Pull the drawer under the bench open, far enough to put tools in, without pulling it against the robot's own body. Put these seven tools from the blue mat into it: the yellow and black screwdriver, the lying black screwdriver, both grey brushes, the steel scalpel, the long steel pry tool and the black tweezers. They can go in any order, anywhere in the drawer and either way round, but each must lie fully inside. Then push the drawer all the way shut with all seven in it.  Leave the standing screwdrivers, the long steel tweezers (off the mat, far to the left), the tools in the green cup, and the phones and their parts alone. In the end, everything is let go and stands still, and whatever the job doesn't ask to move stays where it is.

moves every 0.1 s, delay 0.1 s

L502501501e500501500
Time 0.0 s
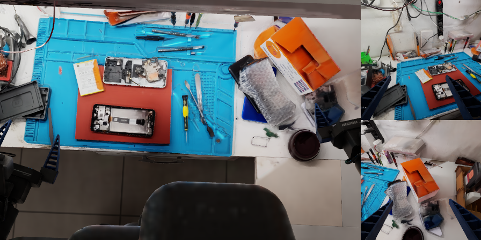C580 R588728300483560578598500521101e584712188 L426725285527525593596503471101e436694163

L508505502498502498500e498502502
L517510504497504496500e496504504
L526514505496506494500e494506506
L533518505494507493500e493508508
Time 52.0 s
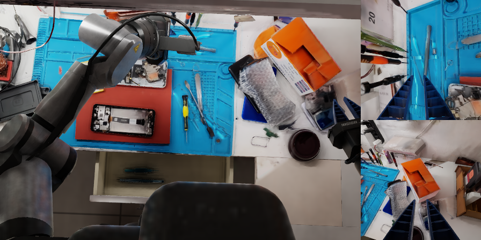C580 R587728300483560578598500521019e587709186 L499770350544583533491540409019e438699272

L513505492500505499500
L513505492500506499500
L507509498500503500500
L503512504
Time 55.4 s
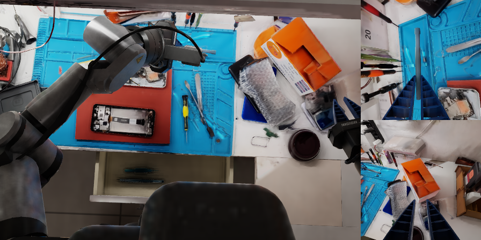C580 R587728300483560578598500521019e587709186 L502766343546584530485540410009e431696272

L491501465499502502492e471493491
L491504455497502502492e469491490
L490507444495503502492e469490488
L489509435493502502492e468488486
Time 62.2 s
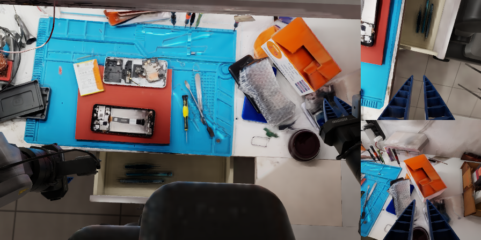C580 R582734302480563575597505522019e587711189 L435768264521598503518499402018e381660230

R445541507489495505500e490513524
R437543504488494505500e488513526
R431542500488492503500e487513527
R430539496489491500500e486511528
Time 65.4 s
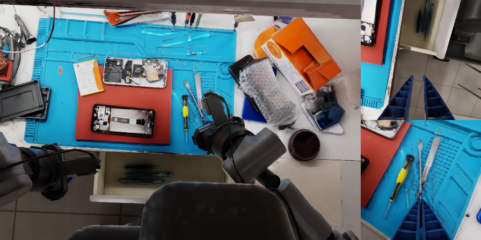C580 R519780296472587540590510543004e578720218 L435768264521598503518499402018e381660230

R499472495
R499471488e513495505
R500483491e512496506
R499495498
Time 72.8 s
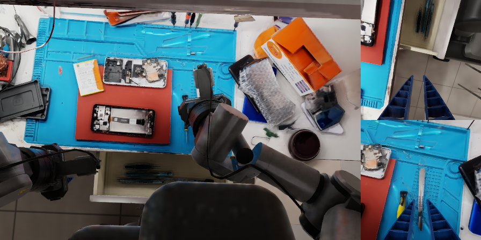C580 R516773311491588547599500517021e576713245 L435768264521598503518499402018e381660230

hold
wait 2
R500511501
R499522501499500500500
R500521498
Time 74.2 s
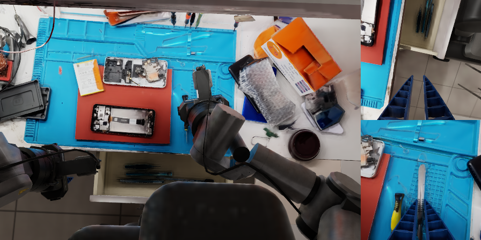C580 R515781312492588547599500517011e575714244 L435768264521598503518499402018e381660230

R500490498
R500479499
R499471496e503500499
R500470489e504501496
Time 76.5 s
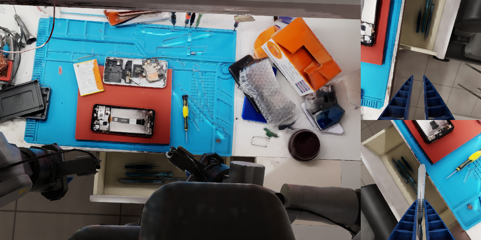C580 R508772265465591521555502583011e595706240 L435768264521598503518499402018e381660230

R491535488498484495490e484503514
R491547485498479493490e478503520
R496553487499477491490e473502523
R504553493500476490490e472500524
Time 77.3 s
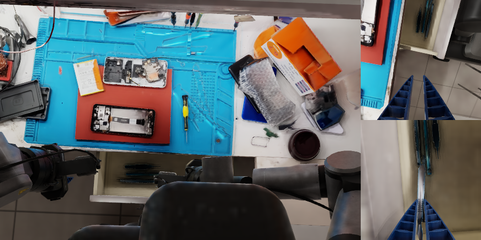C580 R509805259479598504505498600011e581706254 L435768264521598503518499402018e381660230

hold
hold
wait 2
R499499500500500500514
R499498500500500500511
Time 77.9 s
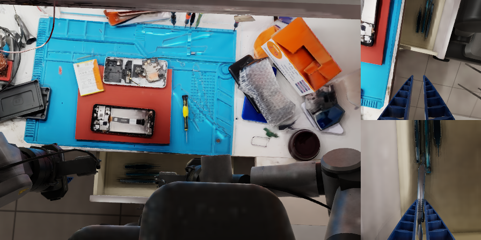C580 R509807260480598504503497600012e580706255 L435768264521598503518499402018e381660230

R500498500500500500508
hold
hold
hold
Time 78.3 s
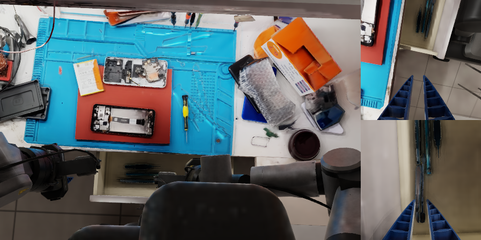C580 R509806259479598503503497600020e580706255 L435768264521598503518499402018e381660230

hold
hold
R497494499499504500500e501501499
R491478496495514502500e505502495
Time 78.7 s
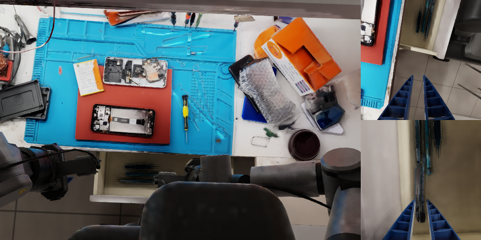C580 R509806260480598504504497600020e580706254 L435768264521598503518499402018e381660230

R485459493491524504500e511503490
R487446495490529505500e515503486
R493443498491529505500e516503485
R500450501493525504500e515502486
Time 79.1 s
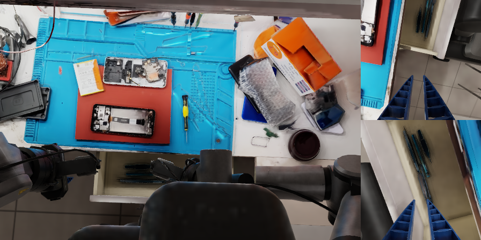C580 R505788258476597500538510592020e584707251 L435768264521598503518499402018e381660230

R502468502496516503500e510501491
R501487501499506501500e504501496
R501498500
hold
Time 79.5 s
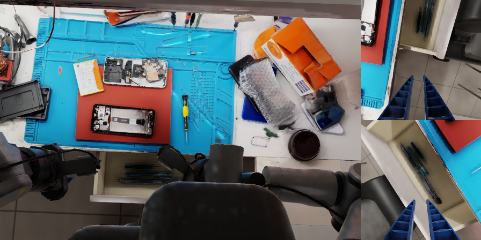C580 R505777258473596500555515582020e587707248 L435768264521598503518499402018e381660230

hold
hold
R493498508501506502500e498504495
R481492530503520507500e493512485
R477487556505537512500e486521473
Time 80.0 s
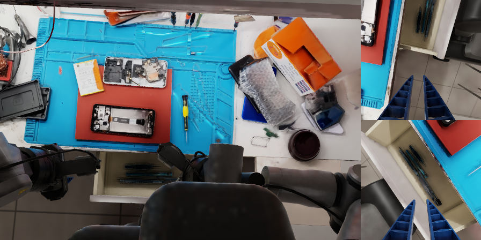C580 R503776262471595504561515578020e586709246 L435768264521598503518499402018e381660230

R489486572505550513500e482525463
R510491571503555512500e480523459
R527499556500548509500e482518463
R527504532499531505500e488510474
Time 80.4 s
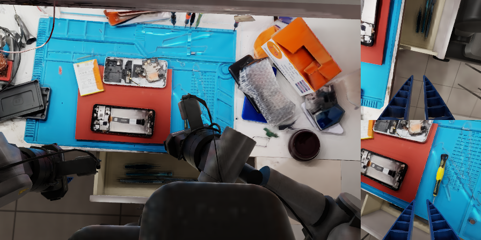C580 R503771290469589534594525523020e579717234 L435768264521598503518499402018e381660230

R513504511499513502500e495504489
R503502501
hold
hold
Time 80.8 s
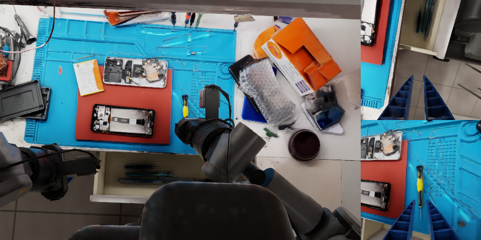C580 R509772296473588539596527504020e576719228 L435768264521598503518499402018e381660230

hold
R496511500499500501500
R492522500499499502500
R494521498
R497514497e491504493
R497508499499500499495e491504493
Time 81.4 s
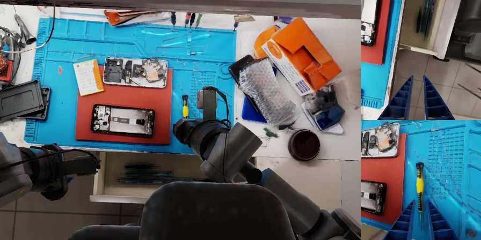C580 R507778296471588539596529504020e575720227 L435768264521598503518499402018e381660230

R498505499499501500495
R500502500500500500481
R500501501501500500483
R500500501500500500492
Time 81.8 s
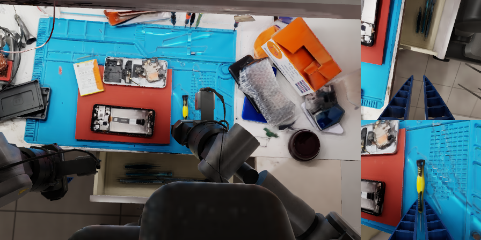C580 R506780295471588538595529504009e573720226 L435768264521598503518499402018e381660230

R501500500500500499492
R501500500500500499492
R500489500
R500478500
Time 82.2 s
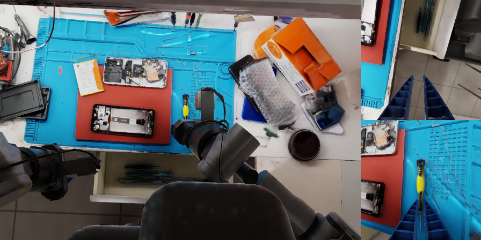C580 R506780295472588538596528504009e573720226 L435768264521598503518499402018e381660230

R498471495
R499471488
R499483491
R500495497
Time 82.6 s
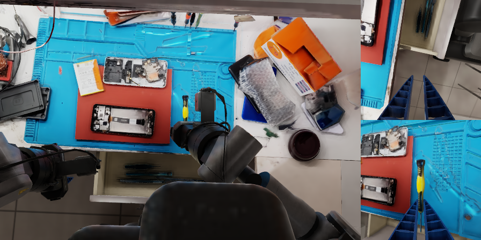C580 R506769292472588538596529504009e573720226 L435768264521598503518499402018e381660230

hold
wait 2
R497499496502493499492e507498503
R487497484505476498492e520492513
R481497466507458496492e534484524
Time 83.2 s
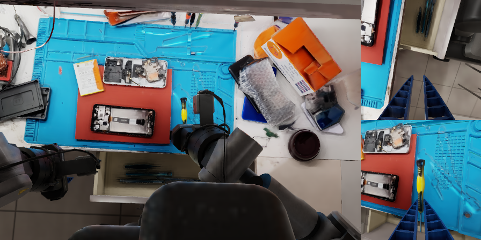C580 R504769290469588537595528514009e576719227 L435768264521598503518499402018e381660230

R490503448507450494492e543475531
R506509439505451493492e544469530
R519511443502459493492e537470524
R518507463500475496492e523478516
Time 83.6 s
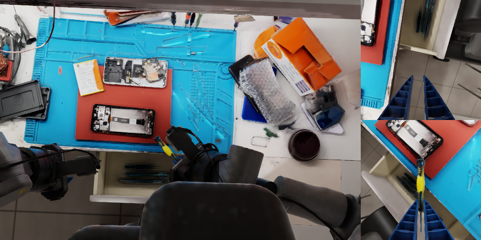C580 R501771268457589517566518573009e591710236 L435768264521598503518499402018e381660230

R508503487500491498492e509490507
R501500499
hold
hold
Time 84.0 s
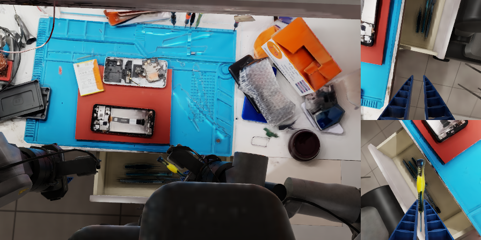C580 R505772262458590510555517582009e596706240 L435768264521598503518499402018e381660230

hold
R499504499500497500492e499500502
R500518497501492497492e494501505
R501536495502486493492e487504510
R504548494504480491492e482505513
R509555495505476489492e480504515
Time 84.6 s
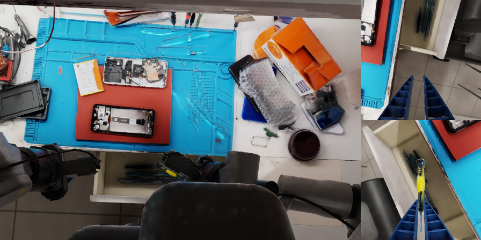C580 R505782260462592506542511590009e593706243 L435768264521598503518499402018e381660230

R515556497506475488492e479503515
R518549501506477489492e481502514
R519538503505481491492e485501511
R512523504504488494492e490500507
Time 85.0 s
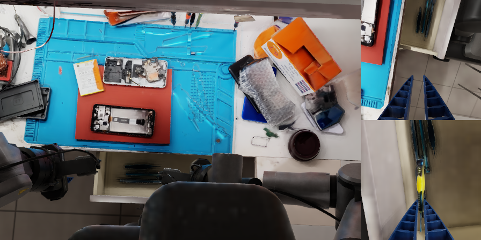C580 R511803259476597502509500600009e586708248 L435768264521598503518499402018e381660230

R505509503502496497492e495500503
R500502501
hold
hold
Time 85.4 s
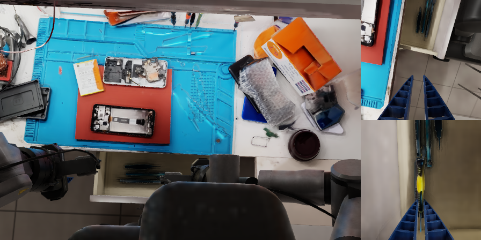C580 R513807259480598503502497600009e583708250 L435768264521598503518499402018e381660230

hold
R500499501500500500514
R500498500500500500510
R500498500500500500506
hold
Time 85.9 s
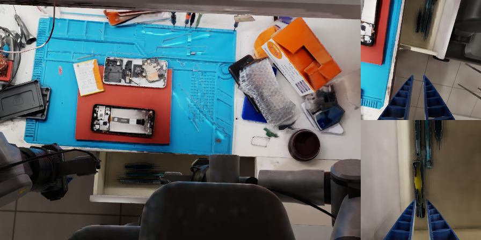C580 R513807259480598503502497600018e583708250 L435768264521598503518499402018e381660230

hold
hold
hold
hold
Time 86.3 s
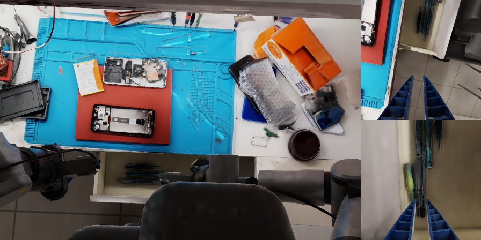C580 R512807259480598503502497600018e584708250 L435768264521598503518499402018e381660230

hold
R500495499499500502500e505499498
R497482495498500506500e517496493
R496465491498501510500e530493485
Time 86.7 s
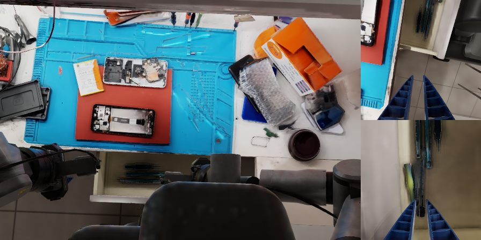C580 R512805259477597502502498600018e586707249 L435768264521598503518499402018e381660230

R497451490500501513500e538489480
R501447493501501513500e539485478
R503452496502500510500e533485480
R503468497502500506500e521490486
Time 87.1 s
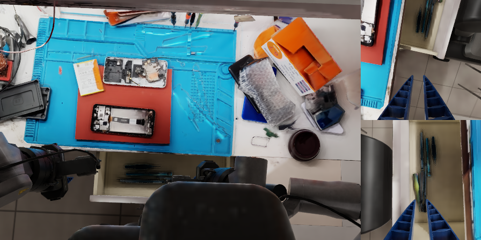C580 R511785257461592504503497600018e598703242 L435768264521598503518499402018e381660230

R501487498501500503500e509495493
R501498499
hold
hold
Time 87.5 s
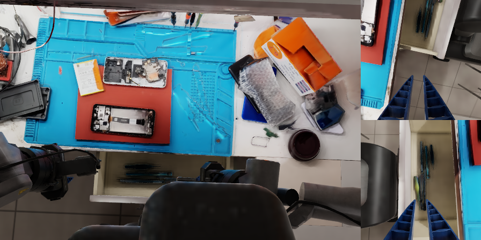C580 R512780256458591505503496600018e603700238 L435768264521598503518499402018e381660230

hold
R504502495e504500494
R516508481e513498478
R528514463501501500500e522494460
R533514450e525489451
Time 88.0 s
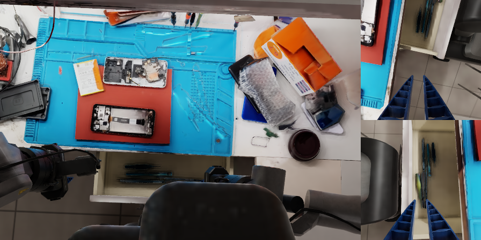C580 R516781252457590507503493600018e606699233 L435768264521598503518499402018e381660230

R530509446e522486455
R520503460e514488469
R508501480e505495487
R501500494
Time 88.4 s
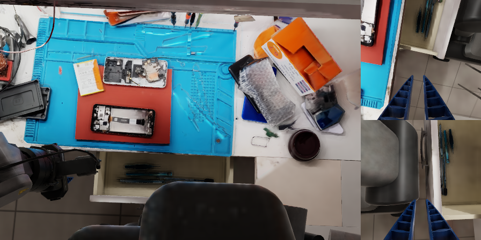C580 R525784235458590507504494600018e613695218 L435768264521598503518499402018e381660230

hold
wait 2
R500514502
R500528506
R500523514504500499500
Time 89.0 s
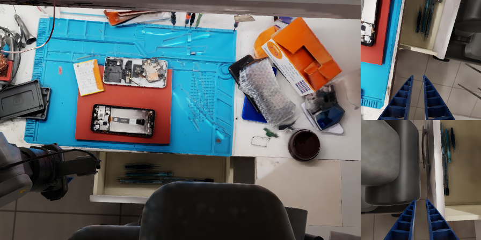C580 R525788235457590507504494600018e613696217 L435768264521598503518499402018e381660230

R499511520508500499500
R498505525513501501500e494508475
R500504534517502501500e491510458
R501503539518503501500
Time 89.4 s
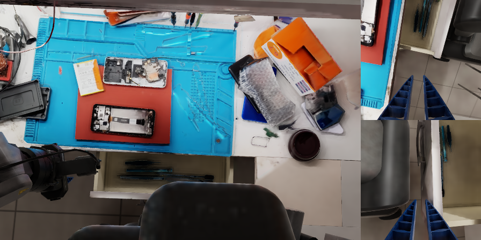C580 R525793243458589519503480598016e609699211 L435768264521598503518499402018e381660230

R501503538518503501500
R501504536517504501500e463513442
R503505532514505502500
R503503522509503501500
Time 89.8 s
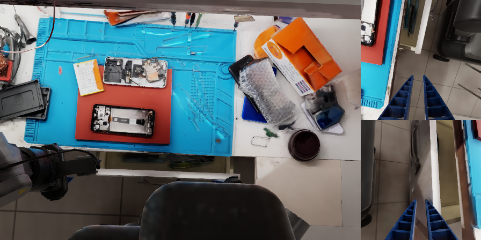C580 R525793259457580542504455589016e598704191 L435768264521598503518499402018e381660230

R503503518508502500500
R500502518508501500500e482507489
R501502518507502500500
R501500517507502501500
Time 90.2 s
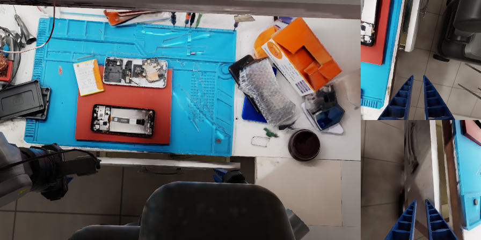C580 R526794266458574552505445583016e590707185 L435768264521598503518499402018e381660230

R501500513506501500500
R501500508
R500500507
R500500507
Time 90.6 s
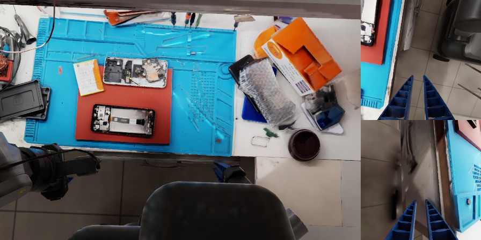C580 R526794270459571557506440579016e587708184 L435768264521598503518499402018e381660230

R500500508e491504498
R500499508e489503496
R501499507
R501500507
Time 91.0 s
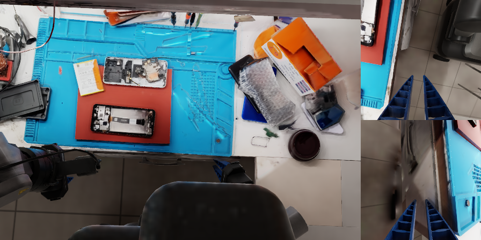C580 R526795272459571557506440579016e585709184 L435768264521598503518499402018e381660230

R500500507
R500499506
R500499504e494502498
R500499503e494502497
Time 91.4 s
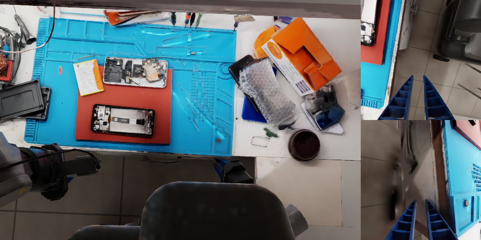C580 R526795273459571557506439579016e584710185 L435768264521598503518499402018e381660230

R500499503
R500499503
R500499503
R500499503
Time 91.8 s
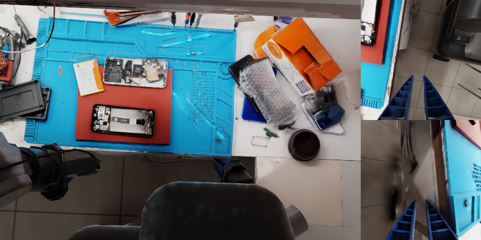C580 R526795273459571557506440580016e583709183 L435768264521598503518499402018e381660230

R500499503
R500499503
R500499503
R500499503
R500499503
R500498503
R500494495499500500500e499497493
R500483478496500500500e493487474
R500473463494500501500e488478458
R501478465494501501500e488479463
R501490482496501500500e493489482
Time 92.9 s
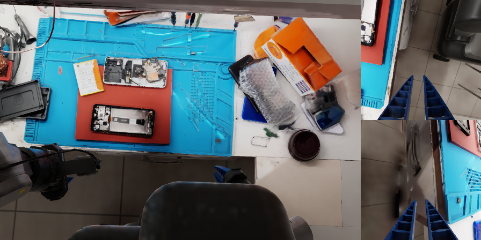C580 R526787265458573554506443582016e581705175 L435768264521598503518499402018e381660230

R500499493
R499501497
R499501497
R499501497
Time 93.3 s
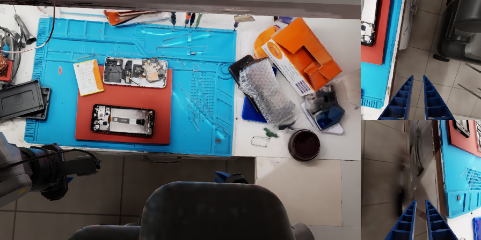C580 R526786263459574553506445583016e579703172 L435768264521598503518499402018e381660230

R499501497
R499501498
hold
hold
hold
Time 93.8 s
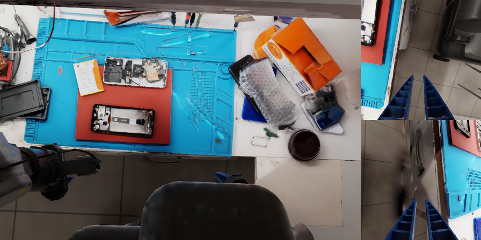C580 R526786262459575552506445583016e579703171 L435768264521598503518499402018e381660230

hold
hold
hold
hold
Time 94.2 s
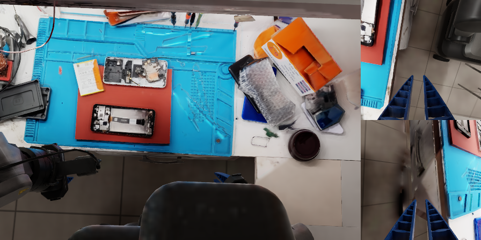C580 R526786262459575552506445583016e579703171 L435768264521598503518499402018e381660230

hold
hold
hold
hold
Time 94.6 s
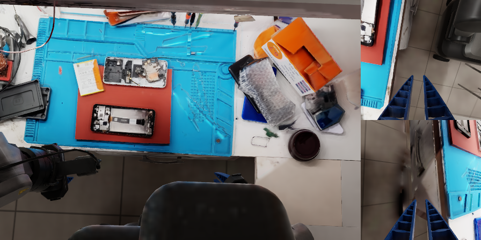C580 R526786262459575552506445583016e579703171 L435768264521598503518499402018e381660230

hold
hold
hold
hold
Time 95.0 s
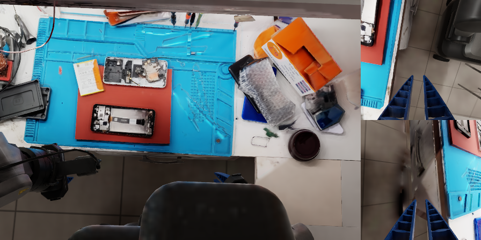C580 R526786262459575552506445583016e579703171 L435768264521598503518499402018e381660230

done
